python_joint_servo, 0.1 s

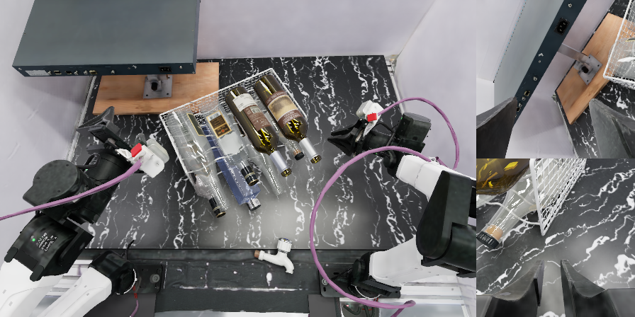R joints -16 96 43 14 -66 -37, 383 -267 105, 56 79 -26, 82 -57 3, 20. L joints -28 38 45 -12 -9 57, 276 227 327, 95 -30 -9, -23 -50 -84, 77. Camera -9 -7 789, 42 2 -91, 1 -100 -2
right.servo_j([-0.284, 1.675, 0.756, 0.244, -1.149, -0.644])
right.gripper.move(0.020)
left.servo_j([-0.483, 0.661, 0.782, -0.214, -0.163, 0.992])
left.gripper.move(0.077)

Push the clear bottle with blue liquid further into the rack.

right.servo_j([-0.296, 1.653, 0.729, 0.194, -1.181, -0.671])
